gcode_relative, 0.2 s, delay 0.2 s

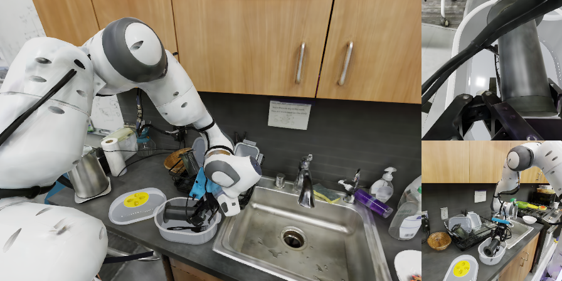R 423 -13 73, -15 67 -73, 98 19 -3, 57. Camera -57 -327 697, 81 36 -47, 38 -92 -6

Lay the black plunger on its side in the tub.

G91 G1 X0.3 Y-0.1 Z-4.7 A0.0 B0.0 C0.0 S16.7
